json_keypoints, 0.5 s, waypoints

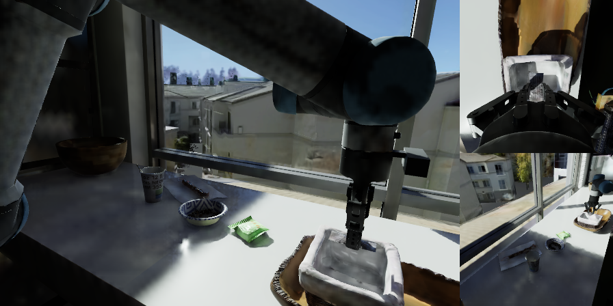R 475 -449 148, 0 0 -100, -100 2 0, 27. Camera 14 -456 380, 85 49 -22, 50 -86 2
{"arm": {"points": [475.0, -448.2, 267.6, 498.6, -449.3, 147.5, 451.1, -448.1, 147.6]}}

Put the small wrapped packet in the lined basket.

{"arm": {"points": [471.8, -452.2, 189.6, 481.4, -452.4, 69.5, 461.1, -451.9, 69.6]}}
